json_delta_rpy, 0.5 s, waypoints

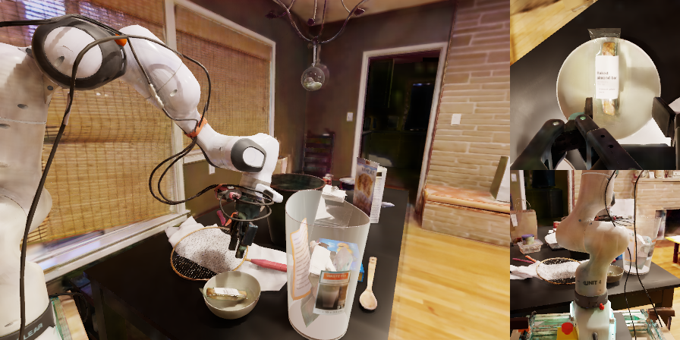R 463 -120 162, -39 1 -92, 37 92 -15, 62. Camera 39 -619 553, 69 69 -22, 70 -71 0

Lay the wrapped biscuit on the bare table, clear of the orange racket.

{"arm": {"position": {"x": -41.5, "y": -8.6, "z": -111.0}, "rotation": {"roll": -1.6, "pitch": -1.1, "yaw": 2.6}}}
